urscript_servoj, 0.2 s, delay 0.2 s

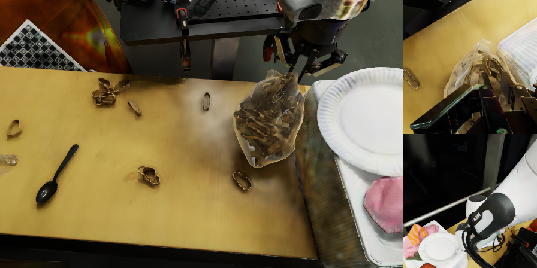R joints 49 35 -32 -129 43 155 18, 504 112 165, 0 0 -100, 58 81 0, 20. Camera 853 -121 596, -46 4 -89, 8 100 1
servoj([0.8595, 0.6158, -0.5536, -2.2518, 0.7559, 2.6989, 0.3116])
rq_move(198)

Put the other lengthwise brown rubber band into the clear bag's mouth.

servoj([0.8856, 0.5866, -0.5817, -2.2706, 0.7285, 2.6811, 0.3317])
rq_move(199)
